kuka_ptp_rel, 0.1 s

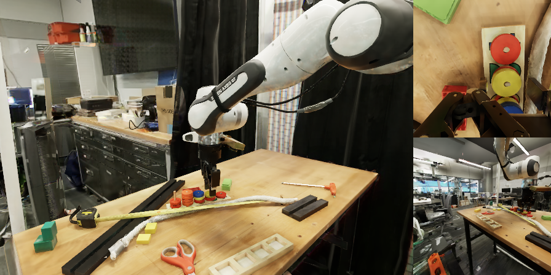R joints -11 32 7 -93 -3 125 -67, 684 -66 44, 0 1 -100, -90 44 0, 49. Camera 122 471 407, 71 -67 -22, -69 -72 -3

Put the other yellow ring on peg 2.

PTP_REL {A1 -0.02, A2 -0.49, A3 0.05, A4 0.25, A5 -0.01, A6 -0.77, A7 -0.01}
GRIP(50.2)
